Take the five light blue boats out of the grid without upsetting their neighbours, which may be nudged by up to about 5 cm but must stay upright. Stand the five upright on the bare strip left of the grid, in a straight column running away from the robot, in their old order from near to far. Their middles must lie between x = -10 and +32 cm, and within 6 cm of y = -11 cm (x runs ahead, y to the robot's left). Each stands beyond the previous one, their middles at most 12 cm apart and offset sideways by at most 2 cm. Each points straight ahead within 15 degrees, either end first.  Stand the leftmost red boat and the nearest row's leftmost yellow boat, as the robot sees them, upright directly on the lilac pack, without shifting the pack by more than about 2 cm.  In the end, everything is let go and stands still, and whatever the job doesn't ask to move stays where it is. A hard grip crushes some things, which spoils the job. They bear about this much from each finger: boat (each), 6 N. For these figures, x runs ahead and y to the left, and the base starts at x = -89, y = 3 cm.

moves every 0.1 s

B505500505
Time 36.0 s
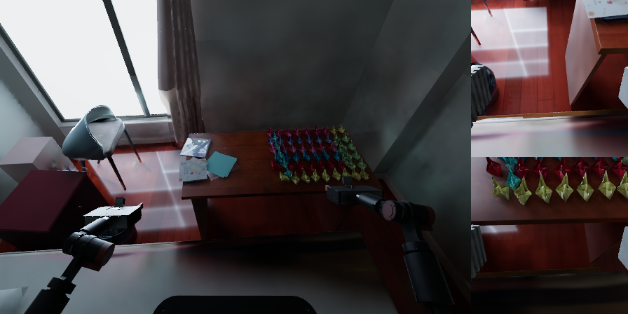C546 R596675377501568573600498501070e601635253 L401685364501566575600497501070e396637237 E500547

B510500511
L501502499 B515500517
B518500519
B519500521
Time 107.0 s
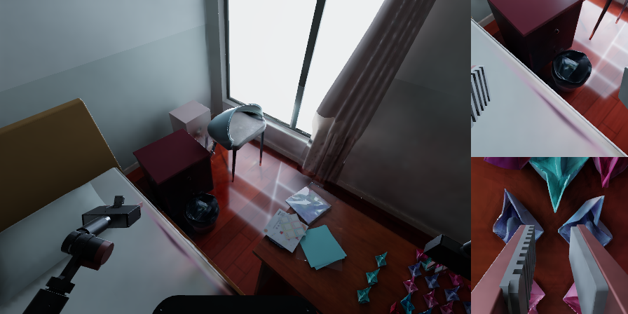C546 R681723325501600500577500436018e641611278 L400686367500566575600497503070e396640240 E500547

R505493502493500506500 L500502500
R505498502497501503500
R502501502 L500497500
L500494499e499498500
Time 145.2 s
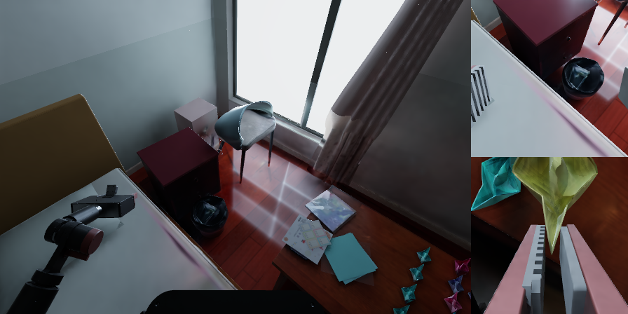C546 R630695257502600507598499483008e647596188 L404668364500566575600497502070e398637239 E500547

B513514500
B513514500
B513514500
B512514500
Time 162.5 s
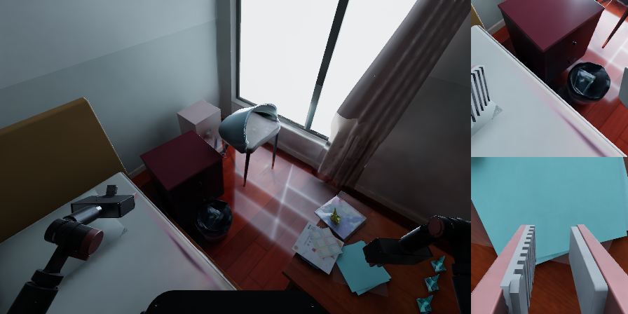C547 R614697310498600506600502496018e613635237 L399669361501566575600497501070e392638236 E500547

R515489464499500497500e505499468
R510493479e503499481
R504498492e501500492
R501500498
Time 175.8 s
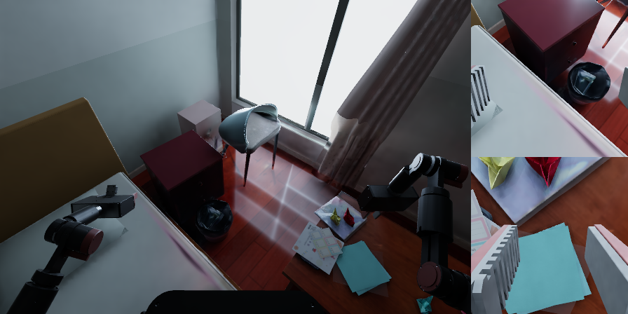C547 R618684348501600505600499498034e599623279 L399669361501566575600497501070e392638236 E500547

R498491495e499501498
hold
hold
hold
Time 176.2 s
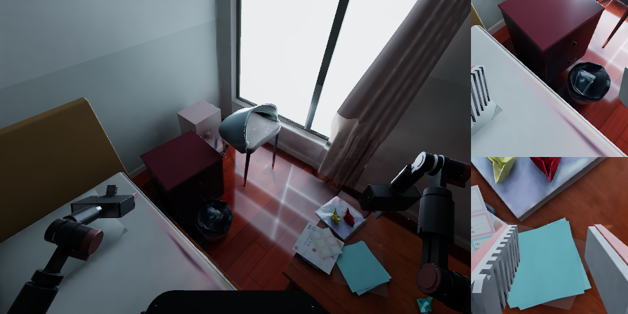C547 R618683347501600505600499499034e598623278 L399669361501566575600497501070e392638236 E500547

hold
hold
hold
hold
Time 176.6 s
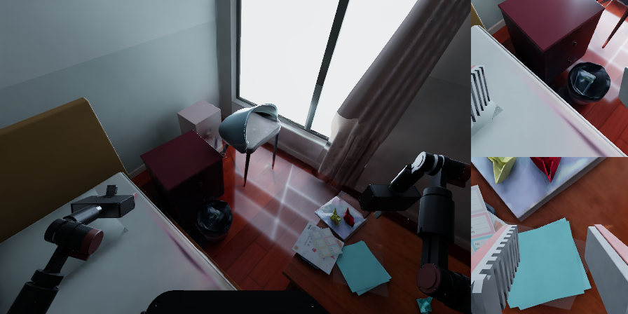C547 R618683347501600505600499499034e598623278 L399669361501566575600497501070e392638236 E500547

hold
hold
hold
hold
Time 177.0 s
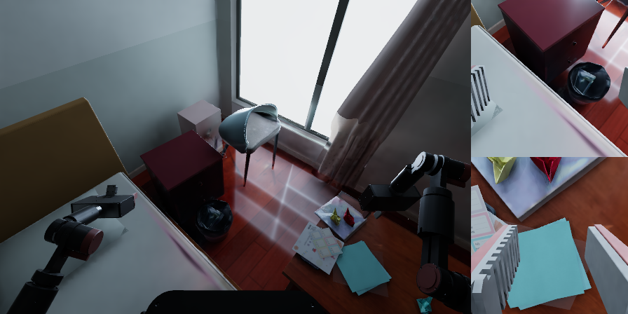C547 R618683347501600505600499499034e598623278 L399669361501566575600497501070e392638236 E500547

hold
hold
hold
hold
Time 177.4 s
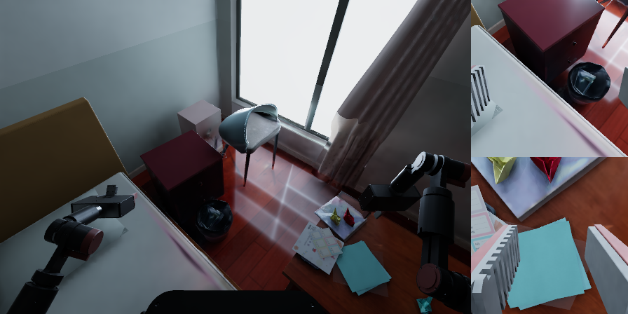C547 R617683347501600505600499499034e598623278 L399669361501566575600497501070e392638236 E500547

done
